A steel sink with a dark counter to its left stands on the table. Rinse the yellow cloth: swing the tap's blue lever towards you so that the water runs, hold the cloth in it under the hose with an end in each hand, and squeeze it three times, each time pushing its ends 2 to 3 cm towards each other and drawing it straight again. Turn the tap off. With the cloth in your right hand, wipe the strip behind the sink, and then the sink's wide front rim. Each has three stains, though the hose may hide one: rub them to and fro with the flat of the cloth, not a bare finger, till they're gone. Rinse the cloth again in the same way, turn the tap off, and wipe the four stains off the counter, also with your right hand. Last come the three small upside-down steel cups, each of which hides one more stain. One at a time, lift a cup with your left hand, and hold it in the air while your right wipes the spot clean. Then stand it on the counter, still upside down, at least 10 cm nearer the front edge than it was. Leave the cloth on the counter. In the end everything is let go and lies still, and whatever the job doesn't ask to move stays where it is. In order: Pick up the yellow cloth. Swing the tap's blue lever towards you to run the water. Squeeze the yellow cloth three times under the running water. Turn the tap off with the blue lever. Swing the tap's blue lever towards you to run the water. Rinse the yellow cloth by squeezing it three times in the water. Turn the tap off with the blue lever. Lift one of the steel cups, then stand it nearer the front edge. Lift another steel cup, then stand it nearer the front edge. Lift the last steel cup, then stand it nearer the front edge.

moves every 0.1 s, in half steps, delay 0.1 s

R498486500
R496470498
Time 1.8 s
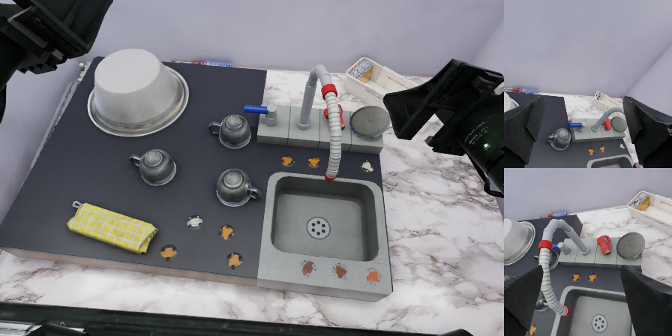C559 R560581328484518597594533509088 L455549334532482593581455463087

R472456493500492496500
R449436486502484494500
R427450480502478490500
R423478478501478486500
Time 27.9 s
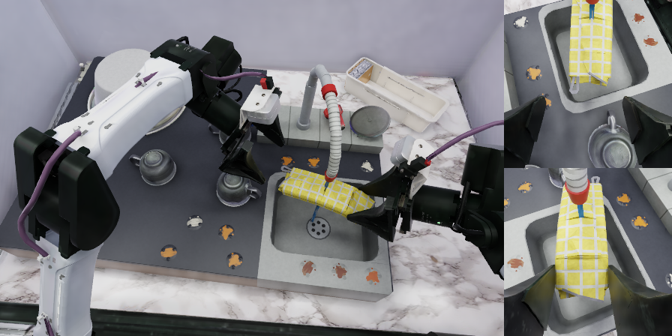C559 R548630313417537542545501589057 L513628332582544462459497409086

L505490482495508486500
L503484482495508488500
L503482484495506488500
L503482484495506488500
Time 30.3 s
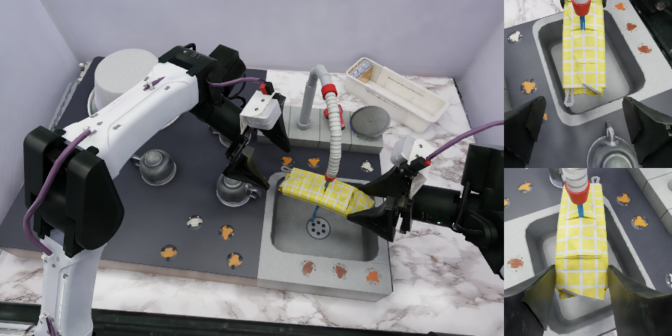C559 R548630313417537542545501589057 L516629328582537457455497411086

L537512484504496500500
L536504490508494498500
L530500495510494498496
L528502499510496498500
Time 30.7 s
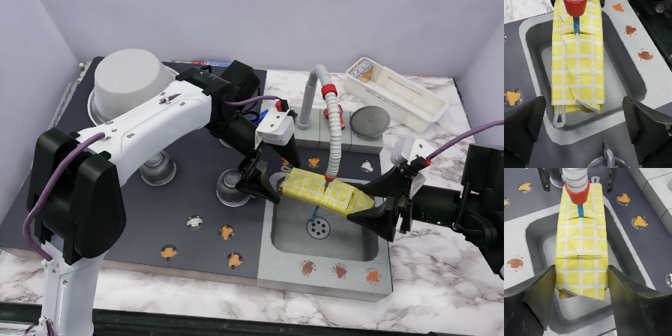C559 R548630313417537542545501589057 L521634324582537455454494411086

L520504503510496500495
L514504501508496500500
L506502502508496502500
L502498502506496502500
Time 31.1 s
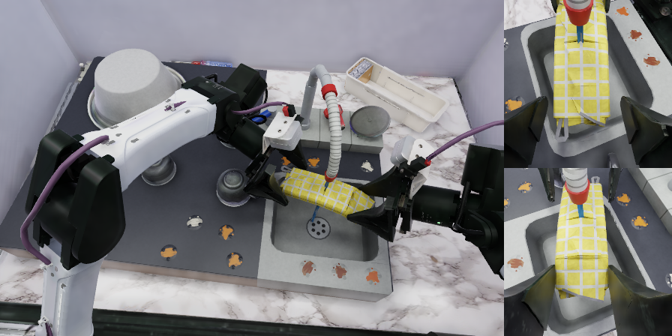C559 R548630313417537542545501589057 L524636324582536456455495411082

L502492502508496502500
L500492500508496502500
L500492500508498502500
L500492500508498502500
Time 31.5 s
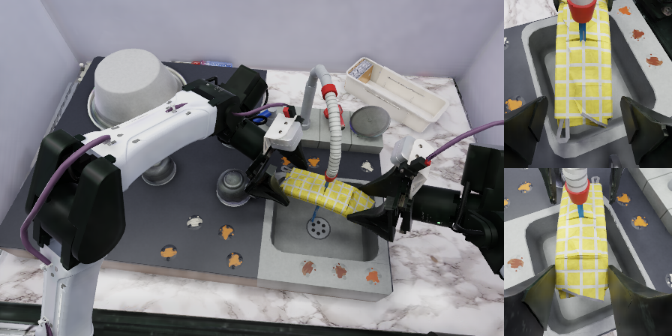C559 R548630313417537542545501589057 L524637324583536457455496411082

L500488500508498502500
L500492500
L498498500502498502460
L500504502500500502460
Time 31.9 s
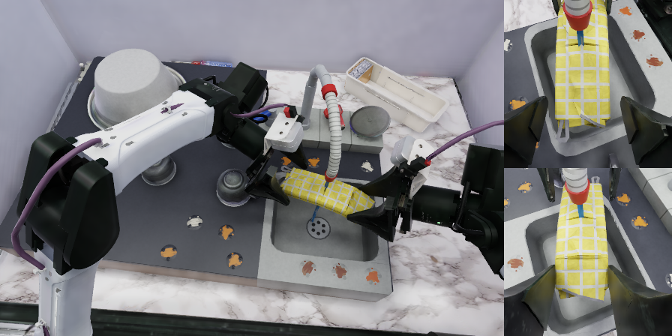C559 R548630313417537542545501589057 L524635324583538459456499410076

L500510502498500502460
L500508500498500502460
L498508500498500500460
L500508500498500500460
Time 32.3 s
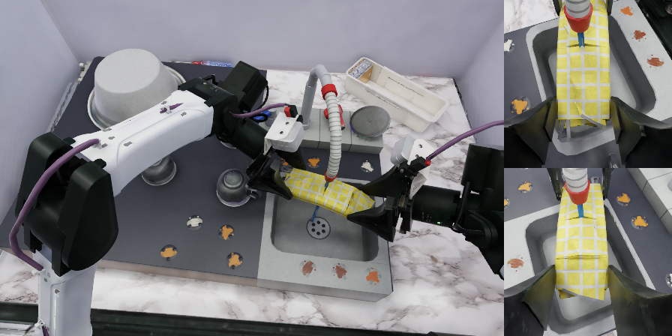C559 R548630313417537542545501589057 L524634324583538459456499410058

R498504500495498488490 L496506500503500512490
R496510500489498477490 L492502502507500522490
R500512500484500465490 L490498502512500533490
R504508504484500459490 L488498507516500537490
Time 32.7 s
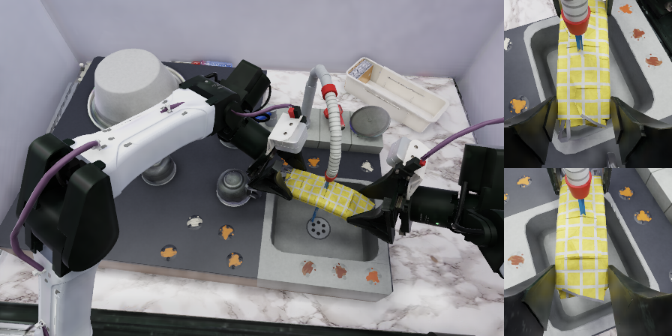C559 R548631312419542540545501589057 L524633324581543460456499410058

R506506502486500469490 L490512504511500529490
R506510498489500481490 L488524503505500522490
R500506500496500498490 L494530500496500506490
R494498506504502508490 L502526500492500494490
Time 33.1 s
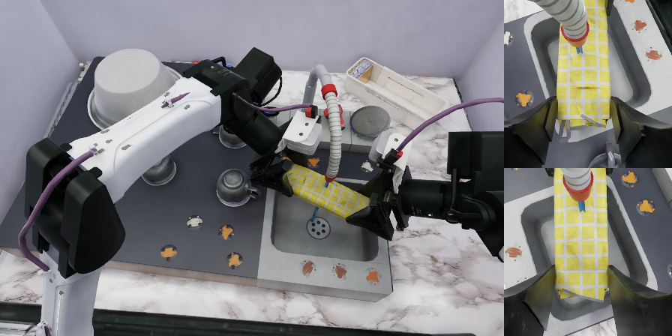C559 R548632312424554537545501590057 L525631323576554463456500410058

R489492513509502516490 L508524498489500487490
R487490513511500515490 L508518498489500485490
R481480517515498523490 L514500497487500477490
R477472521519498529490 L522484497486502467490
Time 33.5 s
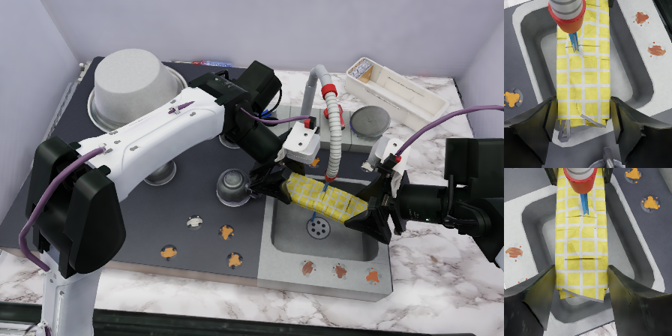C559 R547634312424552538545502589057 L524637323575554462456498410058

R477472519520498531490 L524478495484502465490
R479470515517496525490 L520470493488504469490
R481464515517494519490 L520458495493504472490
R483466513515494515490 L516454495497506476490
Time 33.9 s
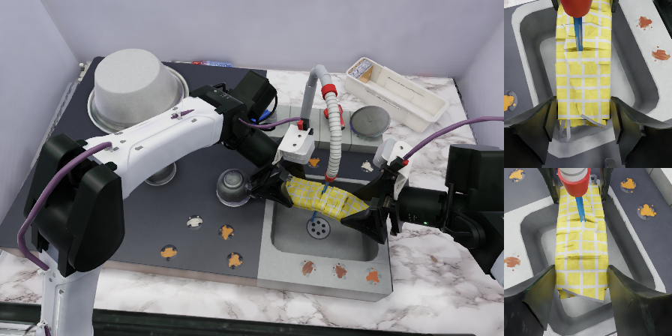C559 R546634313420544541547502588057 L525641323579547461458495409058

R484474507511494511490 L514458491497506480490
R486478503509492512490 L510460492497506482490
R486478503506492510490 L511462489497506482490
R486480503506492510490 L510464492497504484490
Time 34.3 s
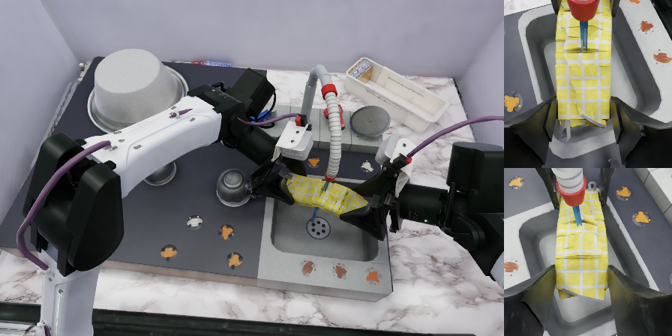C559 R546632314420541543547501588057 L526639324581544461458496409058

R488484501506494508490 L508472492497504488490
R492490500504496506490 L506480492498504490490
R496496498 L506490494498504494490
L506496492
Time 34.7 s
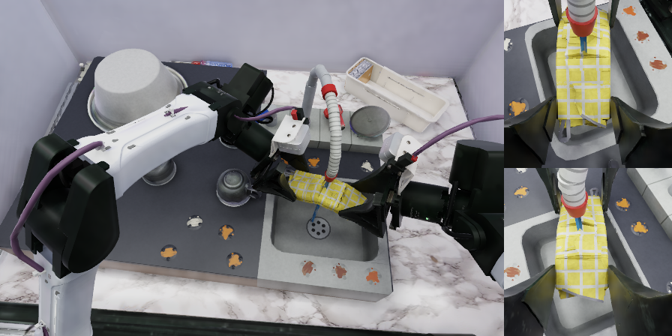C559 R545630315417537542546500589057 L526635324583540460457498410058

L506500494
L506500494
L506500494
R508506496493500486490 L498500498504502510490
R516508491487500475490 L490498502509502522490
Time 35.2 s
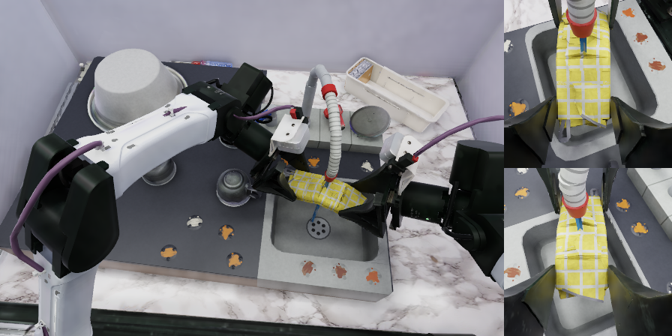C559 R545630315417536542546500589057 L526635324583539460457498410058

R523512489482500465490 L482496505516502531490
R530516491480500455490 L477504513522502539490
R525524487482500461490 L476530509516500539490
R523528485484502469490 L476552505508498536490
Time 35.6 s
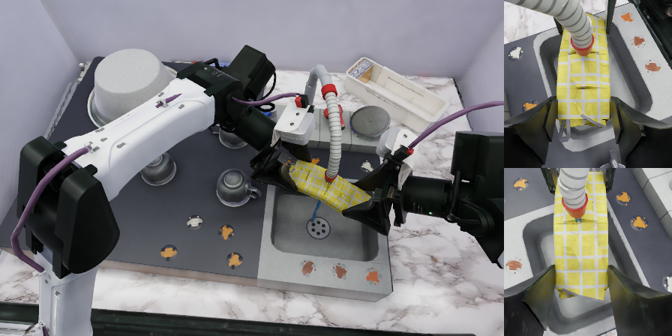C559 R546629314420546540545500590057 L526627324581544461456502410058

R519522487489502479490 L478566507502498532490
R518514495493504482490 L481566511501496528490
R516510499495504484490 L483562513503498524490
R510504505502504492490 L491558512501498514490
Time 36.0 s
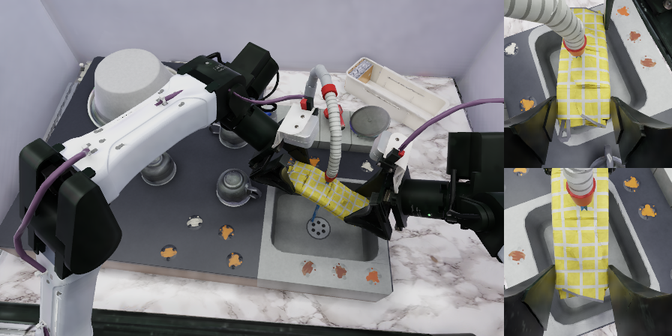C559 R547631312423552537544502590057 L525627323578549461455501411058

R502500508504504502490 L496554508496498506490
R496498510509502512490 L504542504494498496490
R495498510509502512490 L504530504496498494490
R491496510511502519490 L508518500491498486490
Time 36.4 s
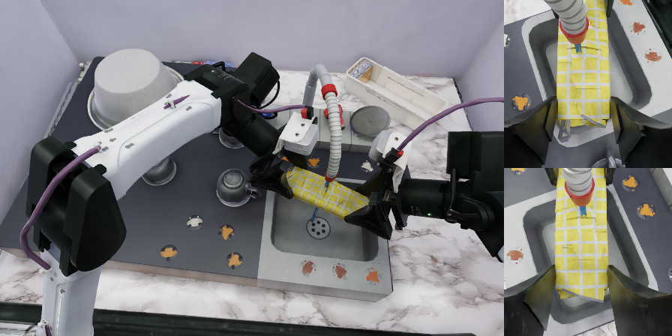C559 R547631313423551537544501590057 L525633323577550461455499411058

R487492511513502525490 L512506497489498479490
R486490509513502527490 L514500497487498477490
R488488509513502521490 L510488500491498480490
R493484510511502515490 L510472504495498482490
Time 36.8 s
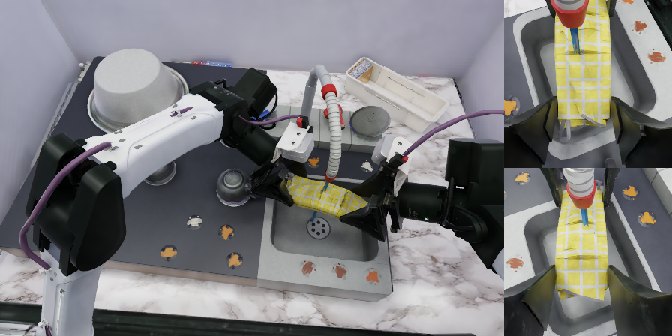C559 R545632313419544539544501590057 L526639323579544459456496411058

R494486508509500512490 L506470502497498486490
R496488504506498510490 L502476500498498490490
R494490500504498510490 L502478496498500492490
R494490500506496510490 L500478494500500494490
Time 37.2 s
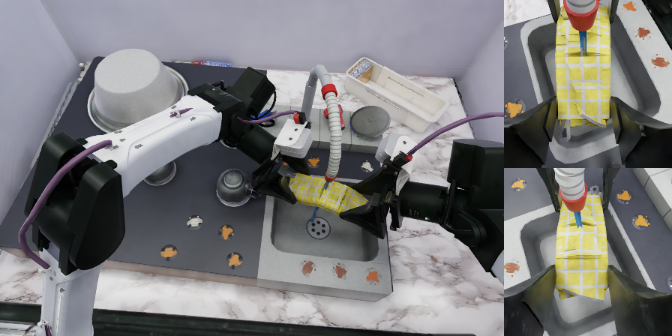C559 R545631314419541542546501589057 L527638324582540459456497410058

R494490500506496508490 L500480494
R496490500506498506490 L500482496
R496492502 L502486498
L504494496
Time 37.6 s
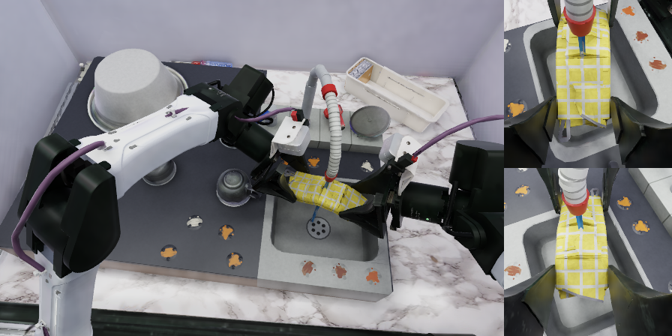C559 R545630314417537542545500589057 L526636324583539460457498410058

L504498496
L504500496
L504500496
R508506496493500486490 L496498498504502510490
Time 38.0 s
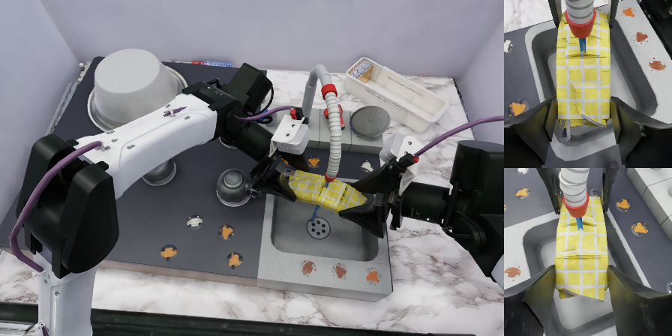C559 R545630315417536543546500589057 L526635324583539460457498410058

R514510493487500475490 L490498502509502520490
R521514489482500463490 L482494507514502531490
R529520489478502455490 L477502513520502539490
R529532487478504459490 L476524509516500537490
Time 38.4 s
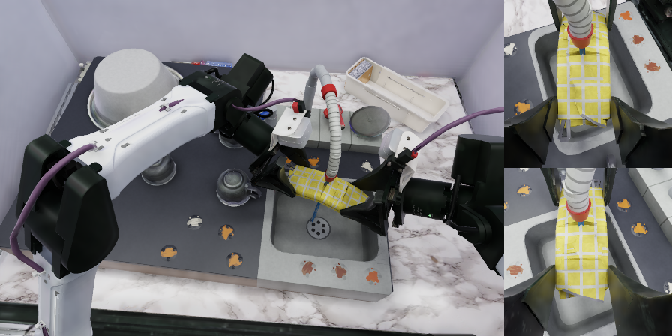C559 R545628314418539541544499590057 L526631324582541460457499410058

R527538483478504467490 L478552505508500534490
R523534485483504475490 L480566505501498530490
R522522491487504481490 L483562511503498526490
R520516497491504482490 L487558513503498522490
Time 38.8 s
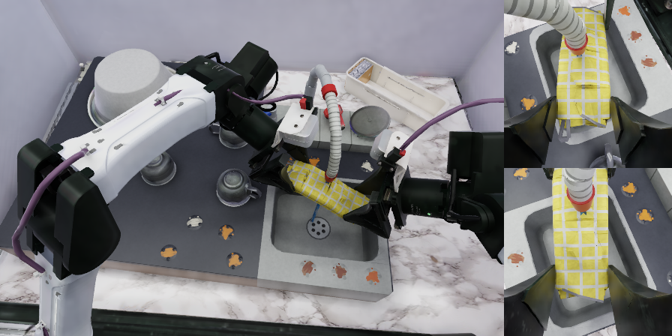C559 R546630313422550537543501590057 L525627323579549462456501410058

R512510501498504490490 L493556510501498514490
R506508506502504500490 L500552508496498504490
R498506506504504510490 L506538502494500494490
R498506504504504510490 L506526502496500492490
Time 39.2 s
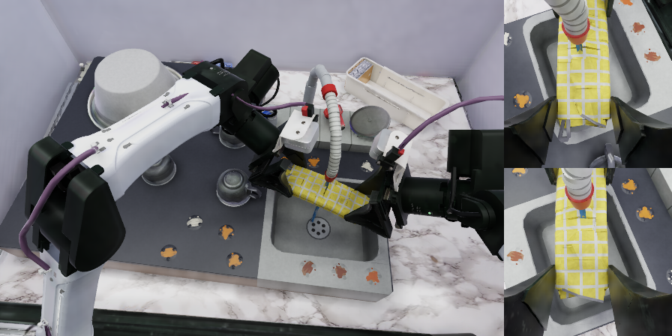C559 R546630313422551537543500590057 L524632324577551462456499410058

R494504504507504516490 L510512498491500484490
R490500504509504524490 L516504495487500477490
R490500504509504526490 L516500493485498475490
R494500504507504520490 L512488497489498477490
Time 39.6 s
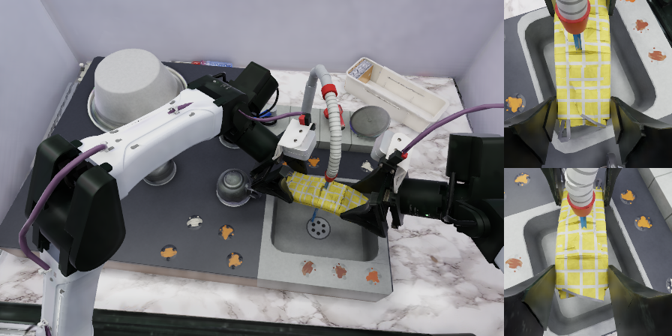C559 R545631314419544539543500590057 L525637323579547460456497410058

R496492506507502514490 L510476502495498482490
R494484506508500510490 L506468502499500486490
R494484502506498510490 L504470500500500490490
R492486500506498508490 L502474496500500492490
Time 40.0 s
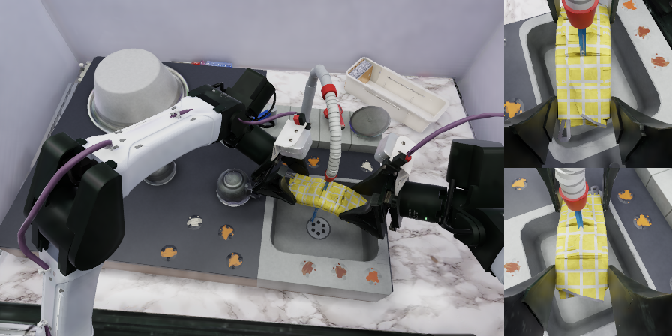C559 R545632314419541541546501589057 L526638323582541459456497410058

R494488498506498508490 L502476496500500494490
R494492498504498506490 L502482494
L502490494
L502498494
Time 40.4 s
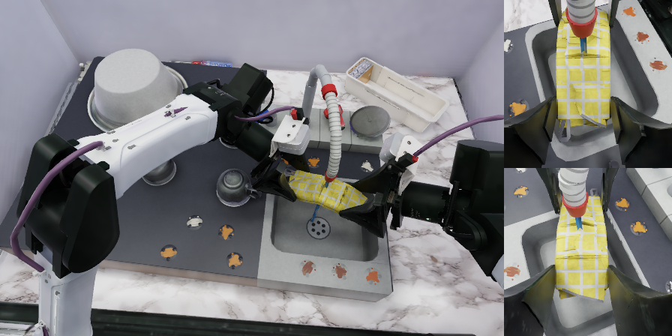C559 R545630315418537543546500589057 L526635324583539460457499410058

R498506498 L504502494
R500506498 L504502494
R500506498 L504502494
R506508494491498486490 L496500496504502510490
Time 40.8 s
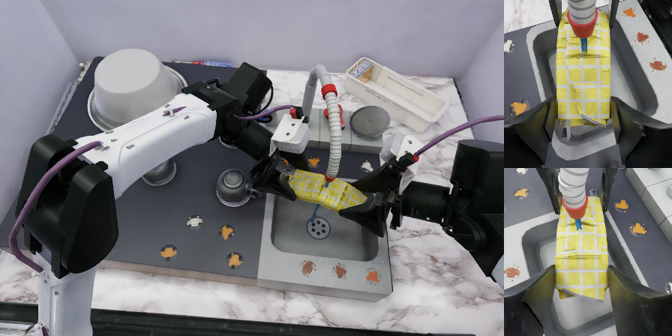C559 R545629315417536543546500589057 L526635324583539460457499410058

R513512489485498475490 L488500501509502522490
R521516487480500465490 L482496505514502531490
R529526487476502455490 L477498511520502539490
R531542482474504459490 L478520507516502535490
R529548479474506465490 L480544503508502532490
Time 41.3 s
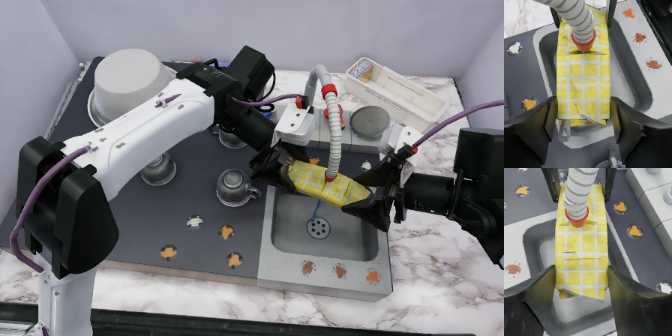C559 R545626315419542540543497590057 L525627325581546463457502410058

R525544481479506473490 L482558503501502526490
R523534487483506477490 L486556507501500522490
R520522493492506490490 L490550508498500508490
R518516497498506504490 L494548508494500494490
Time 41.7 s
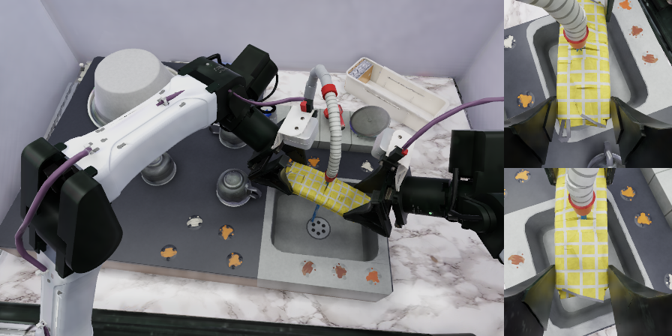C559 R546629313421549538543499590057 L524629324578550462456500410058

R516510497505506516490 L496548508489500485490
R512506495509504528490 L498540508485500473490
R510506500509506520490 L498516508487500475518
R506504502505504512490 L500500508493500480518
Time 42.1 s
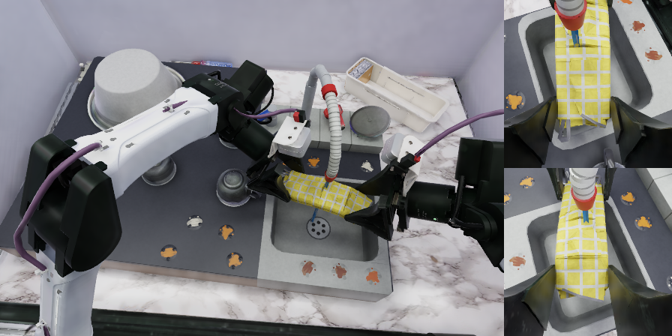C559 R547629312417540539543500590057 L524636323580544459456498410058

R504502504 L498492508498498490517
R506510496494504500490 L495498512
R507522490486506499490 L493504514
R509526490484508497490 L491502514
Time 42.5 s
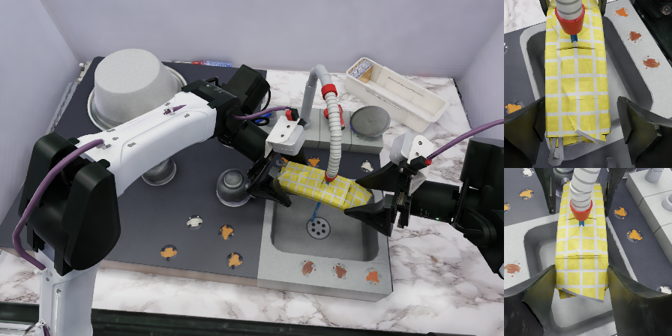C559 R546626314415533541542495591057 L525635323582537457454498411074

R509526490484508497490 L491502512
R507524488486506497490 L489496511
R507522490486506497490 L485488513
R506518494490506496490 L475468521502494502500
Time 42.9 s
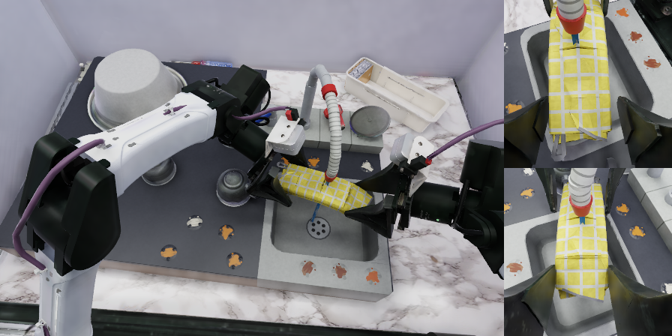C559 R547628313415534541543498590057 L525635323582537457455498411074

R506510498496504496490 L465450528502490504500
R504506500 L462442540504480506500
L460444546506472508500
L464460548507462512494
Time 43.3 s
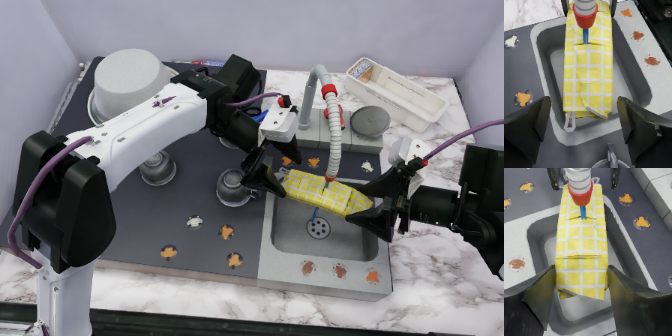C559 R547630312417537541545501590057 L522632326584537460458497409074

L469478556509454516494
L473498567509446518492
L476504579509440520500
L474504589511436519495
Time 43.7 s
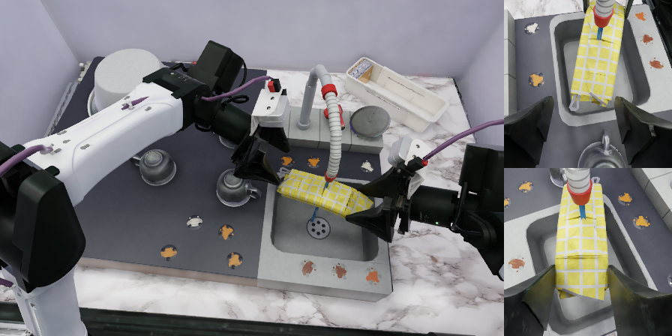C559 R547630312417537541545501589057 L517627330588541476476496403067

L473498593513432519500
L471492596515432517494
L469490594515430517500
L469490596517430517494
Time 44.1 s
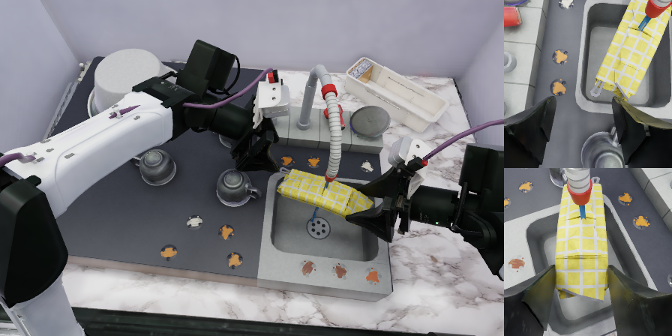C559 R547630312417537541545501589057 L514628338587549499502496400061

L467492594515428517500
L467490592515428517494
L466488588515432517500
L472486571515446513500
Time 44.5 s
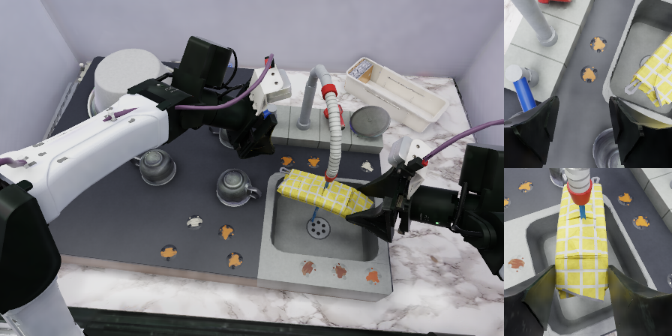C559 R547630313417537541545501589057 L510629348579556525530499405055

L477482563517452511500
L483478559516458509500
L485476557516460509500
L487474555516464507500
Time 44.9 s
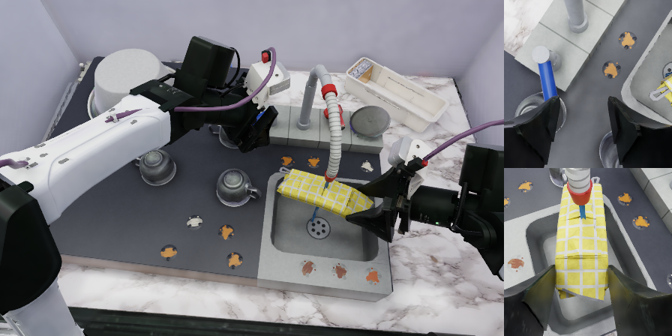C559 R548630313417537541545501589057 L507630353569561539547502412053

L490470551516470507500
L490474551516472505495
L492478548516472507495
L490484549514472507500
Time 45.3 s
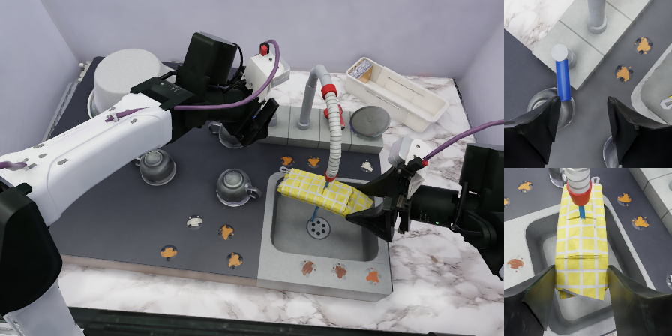C559 R548630313417537541545500589057 L505628357563561547556506417051

L494486546512476507500
L496488540512480505500
L498494534510484505500
L497502528508486506500
